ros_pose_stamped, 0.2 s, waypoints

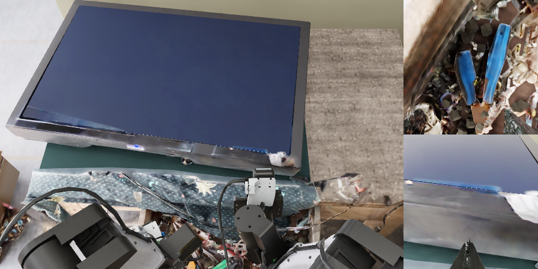R 374 -78 80, 97 0 -24, 1 -100 3, 0. L 217 156 -101, 24 17 -95, 48 -88 -3, 65. Camera 11 -10 873, 51 6 -86, 4 -100 -5
right_pose: {position: {x: 0.3737, y: -0.0780, z: 0.0800}, orientation: {x: 0.788, y: 0.014, z: 0.615, w: 0.009}}
right_gripper: {position: 0.0000}
left_pose: {position: {x: 0.2173, y: 0.1564, z: -0.1012}, orientation: {x: -0.959, y: -0.242, z: -0.141, w: 0.052}}
left_gripper: {position: 0.0646}

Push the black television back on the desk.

right_pose: {position: {x: 0.4031, y: -0.0765, z: 0.0950}, orientation: {x: 0.779, y: 0.016, z: 0.627, w: 0.001}}
right_gripper: {position: 0.0001}
left_pose: {position: {x: 0.2262, y: 0.1513, z: -0.1105}, orientation: {x: -0.958, y: -0.243, z: -0.148, w: 0.041}}
left_gripper: {position: 0.0640}
